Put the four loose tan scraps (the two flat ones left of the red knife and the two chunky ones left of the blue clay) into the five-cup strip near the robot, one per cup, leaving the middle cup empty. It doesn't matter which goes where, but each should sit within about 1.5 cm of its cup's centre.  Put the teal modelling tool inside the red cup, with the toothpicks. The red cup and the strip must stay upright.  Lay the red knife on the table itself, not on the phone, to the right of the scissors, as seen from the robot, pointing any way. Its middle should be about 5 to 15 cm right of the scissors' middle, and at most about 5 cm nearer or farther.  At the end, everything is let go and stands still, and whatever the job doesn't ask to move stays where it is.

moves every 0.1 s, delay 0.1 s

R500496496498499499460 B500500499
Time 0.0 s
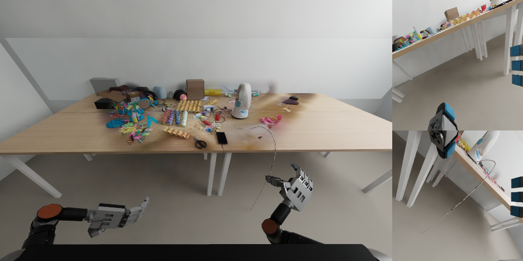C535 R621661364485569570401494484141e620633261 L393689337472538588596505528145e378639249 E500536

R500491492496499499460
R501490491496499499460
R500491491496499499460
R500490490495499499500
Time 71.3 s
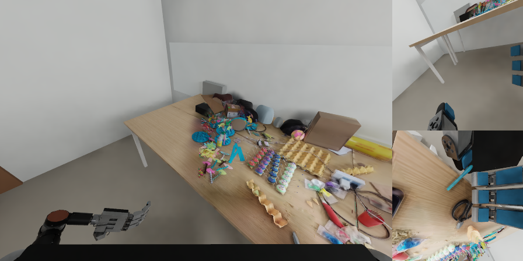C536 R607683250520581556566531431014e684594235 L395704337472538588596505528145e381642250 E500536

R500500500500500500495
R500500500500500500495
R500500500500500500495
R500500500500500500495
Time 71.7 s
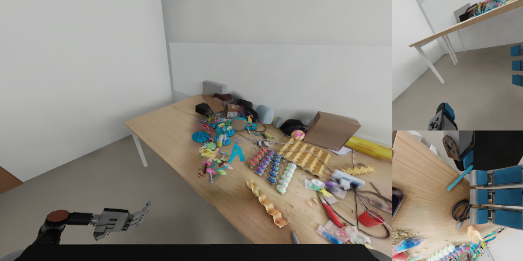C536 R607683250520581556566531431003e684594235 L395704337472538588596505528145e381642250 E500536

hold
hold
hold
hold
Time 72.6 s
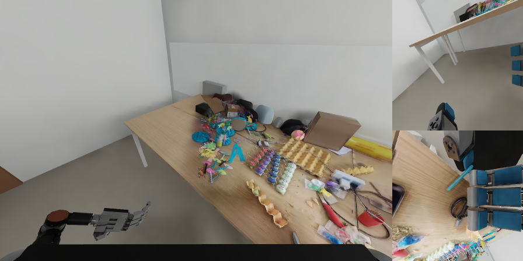C536 R607679250520581556566531431000e685591234 L395704337472538588596505528145e381642250 E500536

R503491502
R505489504
R506488506
R505488506
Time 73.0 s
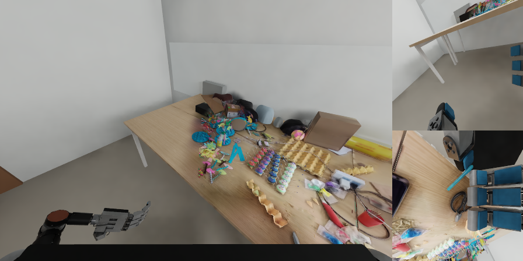C536 R608675251520581556566531431000e687586234 L395704337472538588596505528145e381642250 E500536

R505489506
R506489506
R506488506
R505488506
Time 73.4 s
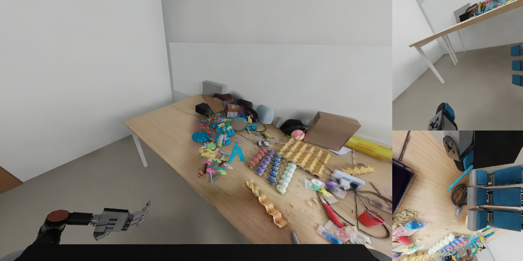C536 R610670253520581555566531431000e688580233 L395704337472538588596505528145e381642250 E500536

R503494503
R501499501
hold
hold
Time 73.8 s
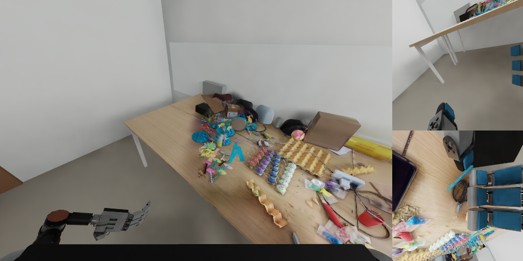C536 R611668254520581556566531431000e689577232 L395704337472538588596505528145e381642250 E500536

R500500501499501501500e500500500
R501500505498503502500e500500500
R502500509498505502500e500501501
R503500514496508503500e500502502
R503500519495511505500e500504502
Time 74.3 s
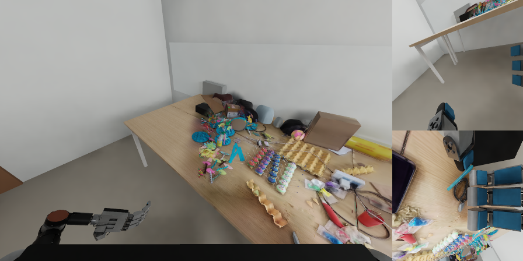C536 R612668257521583552561530427000e689578233 L395704337472538588596505528145e381642250 E500536

R505499524495513507500e499505502
R507500527494515508500e499506503
R510500531494517508500e499506504
R512500534494518509500e499506505
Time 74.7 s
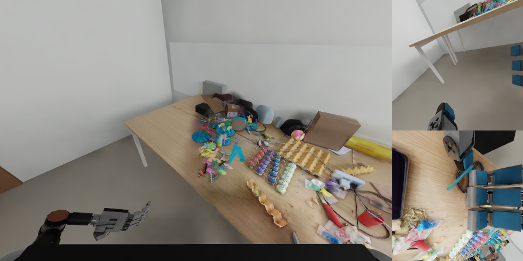C536 R614668268522589540540529413000e689580234 L395704337472538588596505528145e381642250 E500536

R516500537495519510500e499507505
R519499539496521510500e499507505
R523499541496522511500e499508506
R527499541497522512500e499507507
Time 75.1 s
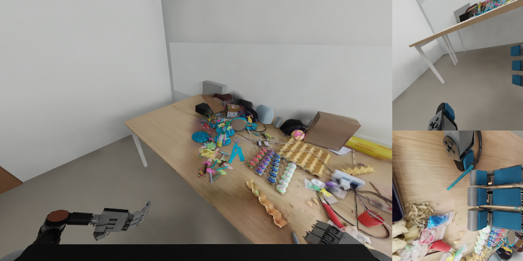C536 R622668285517595526507525403000e688583236 L395704337472538588596505528145e381642250 E500536

R532498543499524512500e498508507
R536497542500524512500e498508508
R540496539501524511500e498506508
R544495538502524510500e498506509
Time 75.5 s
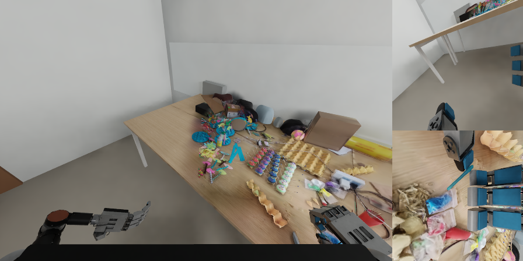C536 R637667303508598519467521408000e687587239 L395704337472538588596505528145e381642250 E500536

R546495535504523510500e498507509
R548493531506523509500e498507509
R550492527506523508500e498506510
R550491523507522507500e498505510
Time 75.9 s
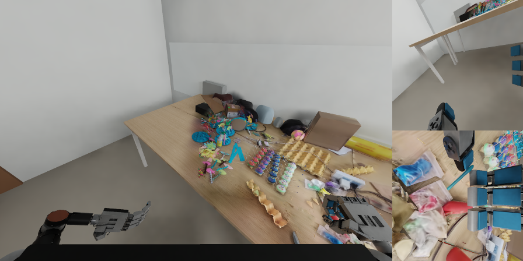C536 R658664317501597524434519428000e686589243 L395704337472538588596505528145e381642250 E500536

R550490518508521506500e498505509
R547489513508519504500e498504509
R546488510508519503500e498503509
R543487507508517502500e498503509
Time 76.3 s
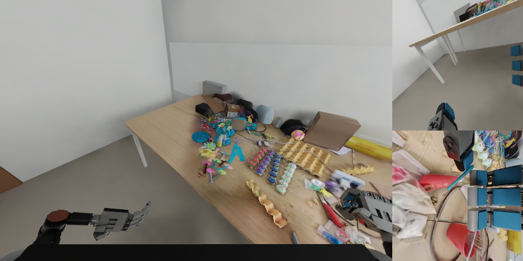C536 R680660324502594535413519455000e686591247 L395704337472538588596505528145e381642250 E500536

R539487504508515501500e498503508
R536487502508514500500e498503508
R531488500507513500500e498502507
R526489498506511500500e498502506
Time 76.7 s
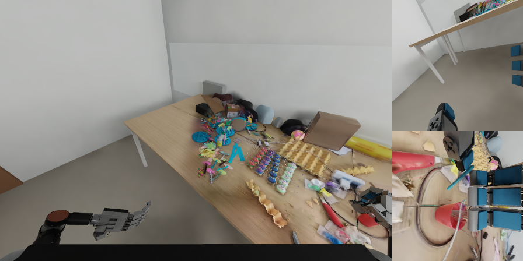C536 R697654326510589544405522478000e685592251 L395704337472538588596505528145e381642250 E500536

R521490498505508499500e499501505
R517492498504506499500e499501504
R512494498503505499500e499501503
R506496499502503499500e499501502
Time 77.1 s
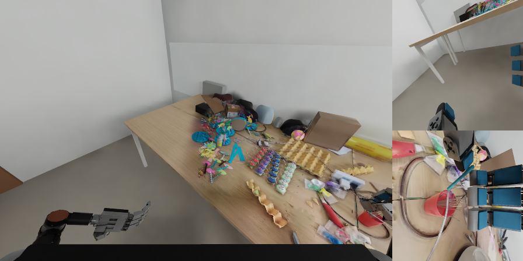C536 R706651324517586549403524491000e684593253 L395704337472538588596505528145e381642250 E500536

R502498500e499501501
hold
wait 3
R499503497501498498500
R499506494502497495500
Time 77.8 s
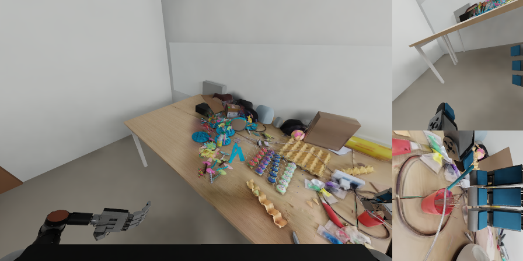C536 R707650324518585550403525493000e684594253 L395704337472538588596505528145e381642250 E500536

R499507494501497494500
R498507495501497495500
R499505496501498497500
R500505497
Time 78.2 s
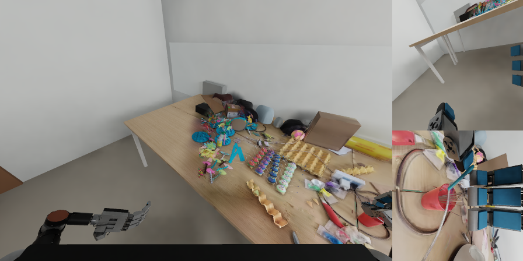C536 R706652322522582553406532489000e682598254 L395704337472538588596505528145e381642250 E500536

R501505497
R501505497
R502504497
R501504498e499503494
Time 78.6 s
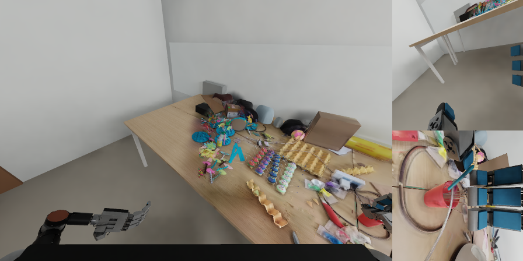C536 R707654321522582553406533489000e681600254 L395704337472538588596505528145e381642250 E500536

R501504498e499503493
R501503497
R501503498
R501503499
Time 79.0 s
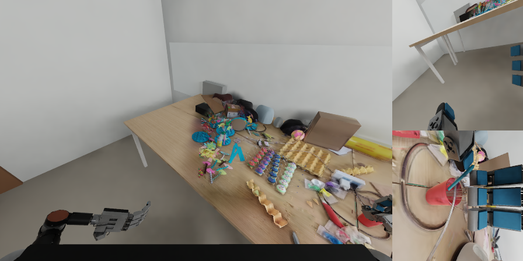C536 R707656320523582553406533489000e680601252 L395704337472538588596505528145e381642250 E500536

R500502499
R500502498
R501502498
R501502499
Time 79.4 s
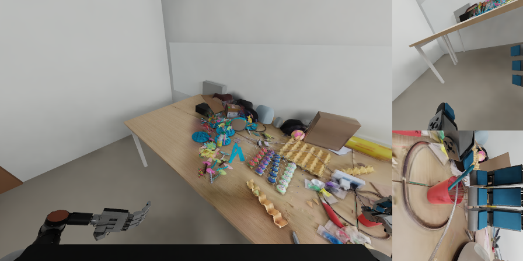C536 R708657319523582553406533489000e680602253 L395704337472538588596505528145e381642250 E500536

R500502499
R500502499
R501502499
R501502499e499502494
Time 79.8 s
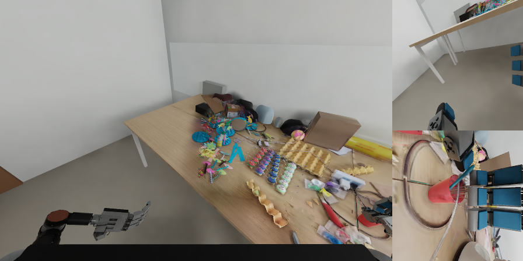C536 R708658319523582553406533489000e680602252 L395704337472538588596505528145e381642250 E500536

R500502499e499502493
R500502498
R501502498
hold
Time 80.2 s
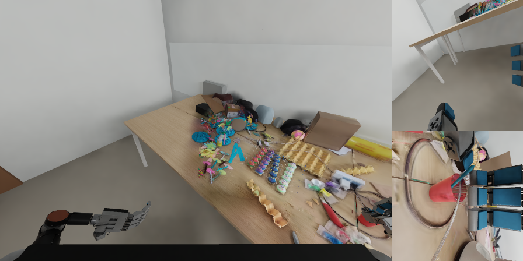C536 R708658319523582553406533489000e679603251 L395704337472538588596505528145e381642250 E500536

hold
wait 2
R500500500500500500510
R500500500500500500510
R498494500500500500506
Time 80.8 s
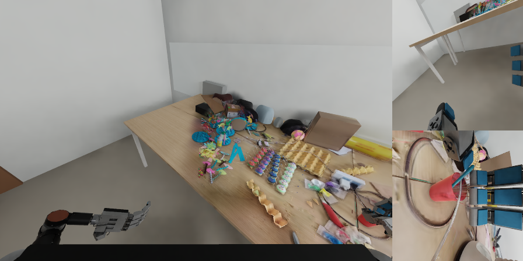C536 R708659318523582553406533489006e679603251 L395704337472538588596505528145e381642250 E500536

R496488501
R496486501
R497487501
R494489500500500500534
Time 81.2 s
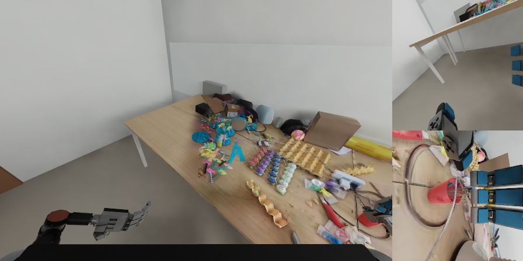C536 R706654318522582553406533489009e681600250 L395704337472538588596505528145e381642250 E500536

R490491500500500500534
R490492500500500500514
R489491500
R489491499e501498493
